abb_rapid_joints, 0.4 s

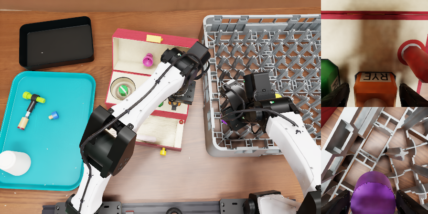R joints 7 81 51 -45 -8 -22, 288 -195 103, 29 17 -94, 49 -87 -1, 43. L joints -38 125 110 -71 -3 -29, 345 -23 108, 8 0 -100, -17 -98 -1, 48. Camera 32 36 907, 33 -1 -94, -2 -100 1
T_ROB_R: MoveAbsJ [6.8,80.5,51.2,-45.1,-8.0,-22.2], vmax, fine, tool0;
T_ROB_R: g_MoveTo 42.6;
T_ROB_L: MoveAbsJ [-38.5,125.2,109.8,-71.3,-3.0,-29.2], vmax, fine, tool0;
T_ROB_L: g_MoveTo 48.3;

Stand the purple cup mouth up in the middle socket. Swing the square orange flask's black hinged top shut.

T_ROB_R: g_MoveTo 37.8;
T_ROB_L: MoveAbsJ [-39.0,124.8,122.9,-83.0,-3.0,-29.6], vmax, fine, tool0;
T_ROB_L: g_MoveTo 49.5;
